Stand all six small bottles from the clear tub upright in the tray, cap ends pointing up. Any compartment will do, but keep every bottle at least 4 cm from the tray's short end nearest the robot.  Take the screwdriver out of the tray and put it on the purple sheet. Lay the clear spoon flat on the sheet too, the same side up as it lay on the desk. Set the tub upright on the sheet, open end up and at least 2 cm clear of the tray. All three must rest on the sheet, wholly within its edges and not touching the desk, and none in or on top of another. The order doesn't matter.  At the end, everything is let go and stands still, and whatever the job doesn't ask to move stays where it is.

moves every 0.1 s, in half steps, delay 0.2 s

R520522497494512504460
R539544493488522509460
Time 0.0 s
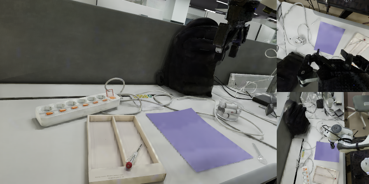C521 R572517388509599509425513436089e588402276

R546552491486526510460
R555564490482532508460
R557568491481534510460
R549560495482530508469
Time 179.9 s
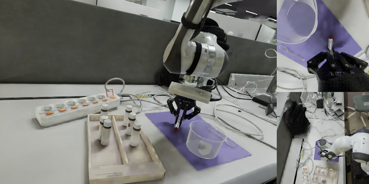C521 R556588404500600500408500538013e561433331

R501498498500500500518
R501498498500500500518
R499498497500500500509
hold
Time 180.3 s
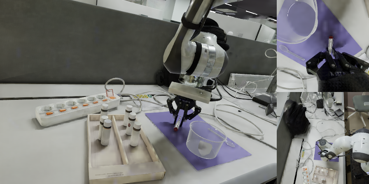C521 R556588404500600500407500538026e561433331

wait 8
R501482498
R501466498
R501436498
R502412494
R502388488
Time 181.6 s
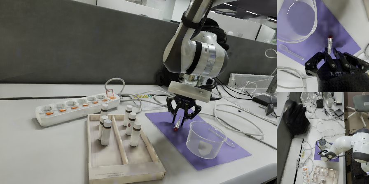C521 R556586404500600501407500538031e561432330

R502372484
R499364480
R498360476
R498400476
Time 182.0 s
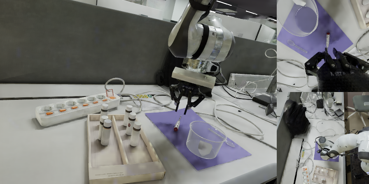C521 R556572406500600502407499537031e563425324

R498438476
R500474477
R501496479
R502502484
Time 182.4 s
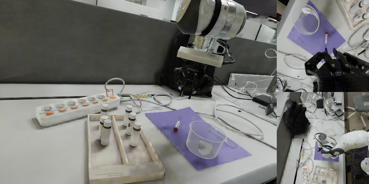C521 R556557406499600502407499538031e567417315

R500500487
R498498493
R499496497
R498496499
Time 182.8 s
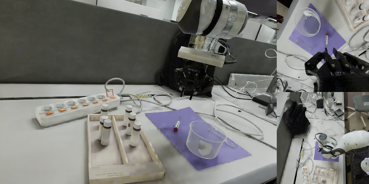C521 R556558404500600500407500538031e567416314

R499496502
R499496502
R499496504
hold
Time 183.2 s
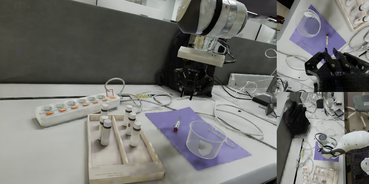C521 R556558403500600500407500538031e566416314

hold
hold
hold
hold
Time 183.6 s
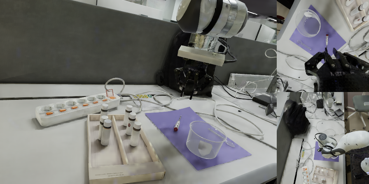C521 R556557403500600500408500538031e567416314

hold
hold
hold
hold
